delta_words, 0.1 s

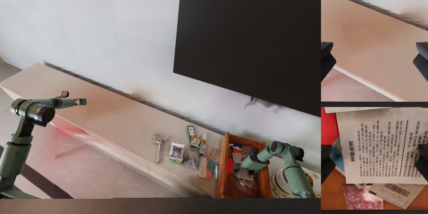R 514 961 315, -5 100 0, 98 5 -17, 75. L -441 609 565, 2 69 72, 100 -2 0, 75. Base. Camera 1000, 1 75 66, 100 -1 0

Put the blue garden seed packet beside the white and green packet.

R down 3 near 1 tipaway 0 L right 0 tipaway 0 B500500500
